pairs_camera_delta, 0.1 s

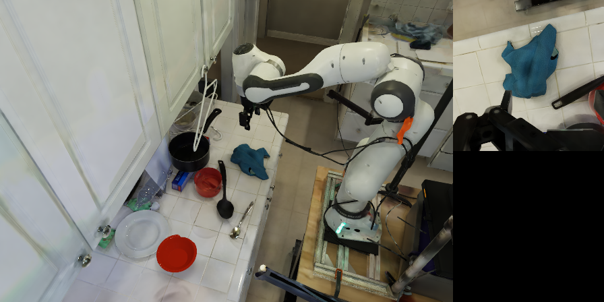R 107 -117 1341, 15 63 76, -49 72 -50, 83. Camera 1214, 0 -67 -74

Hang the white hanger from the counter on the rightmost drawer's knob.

position x=-5 y=-2 z=+13 rotation rx=+0.6 ry=-1.0 rz=+0.7 grip=-40
